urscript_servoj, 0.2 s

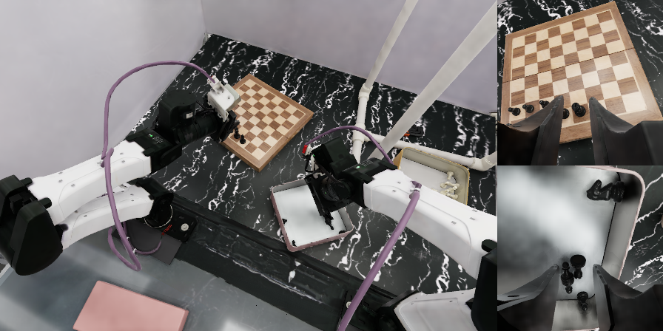R joints 51 89 54 -37 8 1, 206 -95 49, 31 14 -94, 72 -68 14, 34. L joints -14 43 20 6 9 16, 284 216 155, 88 -38 -27, -44 -87 -21, 26. Camera -120 -10 712, 45 20 -87, 42 -91 1
servoj([0.8962, 1.5510, 0.9362, -0.6452, 0.1465, 0.0237]) # right
rq_move(160) # right
servoj([-0.2395, 0.7434, 0.3554, 0.1015, 0.1504, 0.2795]) # left
rq_move(184) # left

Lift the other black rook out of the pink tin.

servoj([0.8898, 1.5602, 0.9111, -0.6096, 0.1448, 0.0155]) # right
rq_move(161) # right
